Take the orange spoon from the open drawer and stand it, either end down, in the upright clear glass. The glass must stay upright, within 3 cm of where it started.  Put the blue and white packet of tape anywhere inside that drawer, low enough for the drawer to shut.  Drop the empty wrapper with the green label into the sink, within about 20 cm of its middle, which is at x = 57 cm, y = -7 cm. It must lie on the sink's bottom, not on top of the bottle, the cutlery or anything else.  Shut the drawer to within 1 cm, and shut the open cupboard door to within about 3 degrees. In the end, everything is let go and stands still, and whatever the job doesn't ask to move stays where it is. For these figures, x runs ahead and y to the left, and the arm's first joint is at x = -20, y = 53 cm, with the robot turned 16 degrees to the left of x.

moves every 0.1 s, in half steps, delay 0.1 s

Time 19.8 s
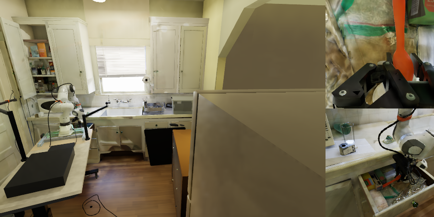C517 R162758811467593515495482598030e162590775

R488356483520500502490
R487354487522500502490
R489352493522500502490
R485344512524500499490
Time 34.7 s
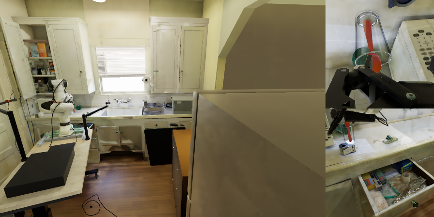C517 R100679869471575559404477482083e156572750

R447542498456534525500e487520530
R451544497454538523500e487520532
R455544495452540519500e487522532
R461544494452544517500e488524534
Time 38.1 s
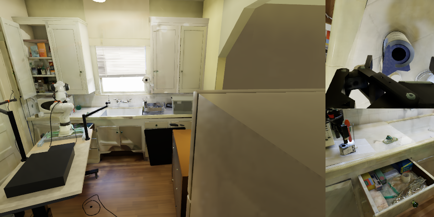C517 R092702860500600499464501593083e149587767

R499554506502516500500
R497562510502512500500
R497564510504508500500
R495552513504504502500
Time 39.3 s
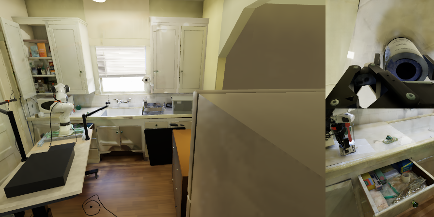C517 R092716860501600498471502596061e146593772

R501502508504500502460
R501502506504500502460
R500502504504500500460
hold
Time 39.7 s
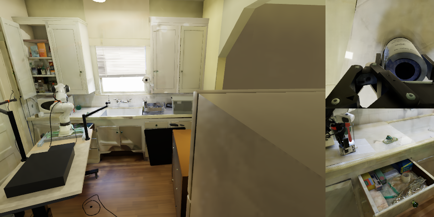C517 R092716861500600499471501596059e146593772

hold
hold
hold
R501488494
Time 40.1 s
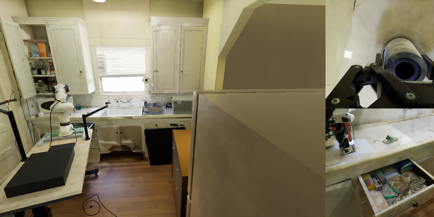C517 R092716861501600500471500596059e146593772

R501472490
R510452479500498500490
R518432466500494500490
R535430448498486500490
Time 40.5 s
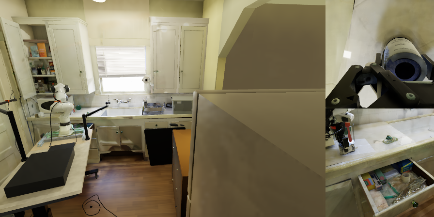C517 R092714861500600501471499596059e146592771

R551436432498480500490
R568454420498472498490
R579470415498468500490
R587480412498464500490
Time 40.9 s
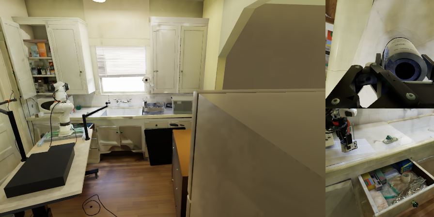C517 R097708855500600501463499593059e150585765

R589482410498462500490
R585482410498462500490
R581478409500462500490
R577478409500462500490
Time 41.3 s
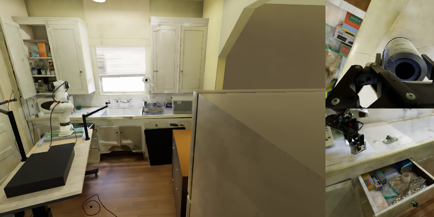C517 R110709844501600500446501584059e156577758

R577478409500460500490
R579478411500460502490
R579478413500460502490
R579478413500462502490
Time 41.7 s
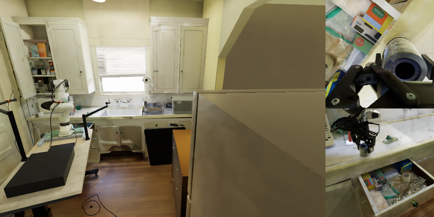C517 R121709834501600500432501574059e161571751

R577478413500462502490
R573478414502462502490
R573478416502462502490
R573480416502462502490
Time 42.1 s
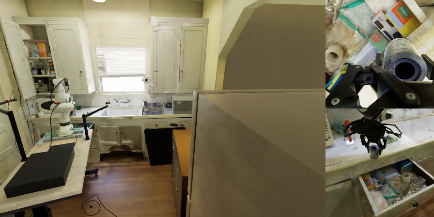C517 R132709824501600500420501561059e167567743

R573480418500462502490
R574482419500464502490
R574482423502464502490
R569490430502468502490
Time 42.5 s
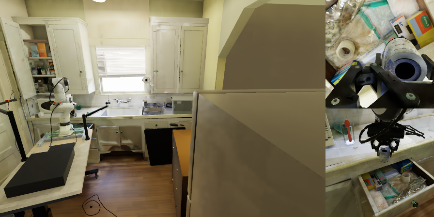C517 R142709813501600499411502546059e171564735

R563498435502470502490
R554510444502474502490
R547522451502476502490
R538536462502480502490
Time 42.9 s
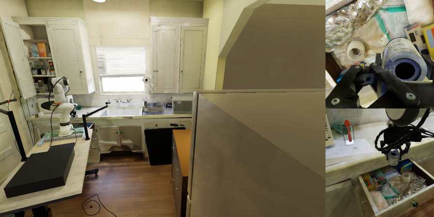C517 R150713805501600499406501535059e173562731

R533546470502482502490
R524560481500486500490
R519574490500490500490
R512586497498494500490
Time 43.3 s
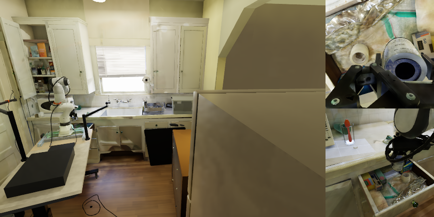C517 R154720801500600501404500529059e172564736

R508596501
R506600503
R501602508
R497604510
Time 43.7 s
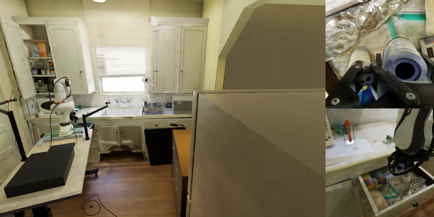C517 R156732799500600501404500529059e168569749

R493604513
R493606513
R491606513
R491604511
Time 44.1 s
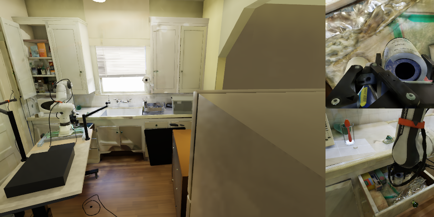C517 R156748799501600501404501529059e163581766

R489602511
R487584511
R487566511
R487544511
